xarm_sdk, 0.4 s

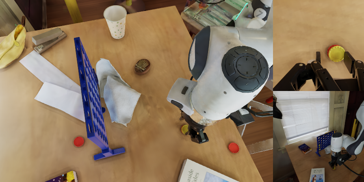R 499 77 27, -1 -1 -100, 47 88 -2, 47. Camera 714 81 587, -30 -32 -90, -73 68 -1
arm.set_servo_cartesian([498.7, 77.4, 27.0, -179.0, -0.1, 151.9])
arm.set_gripper_position(453)

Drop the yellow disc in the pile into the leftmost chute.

arm.set_servo_cartesian([505.9, 84.5, 19.6, -180.0, 0.2, 150.9])
arm.set_gripper_position(448)
